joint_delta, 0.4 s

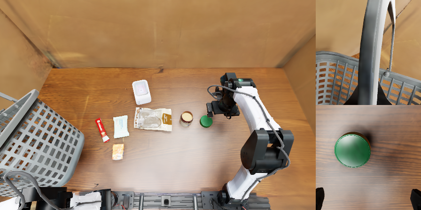R joints -1 111 95 -76 -1 -4, 368 -253 120, -1 0 -100, 2 -100 0, 92. L joints 99 96 110 -57 72 5, 102 635 422, 90 38 -23, 44 -69 58, 8. Camera 31 38 858, 47 1 -88, 0 -100 -1

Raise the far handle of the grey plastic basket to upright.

R500500500500500500499 L500497510509519550492
